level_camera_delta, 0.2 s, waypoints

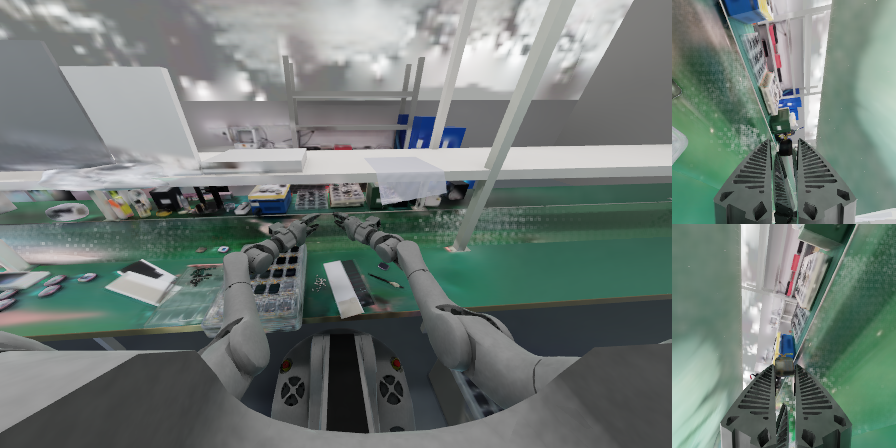R -1 435 774, -56 12 82, 23 97 2, 34. L -90 428 740, 51 8 86, 15 -99 1, 46. Base. Camera 594, 0 52 86, 100 1 0

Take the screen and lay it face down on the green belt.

R505511500500498487494 L494496480500501511501 B500500500
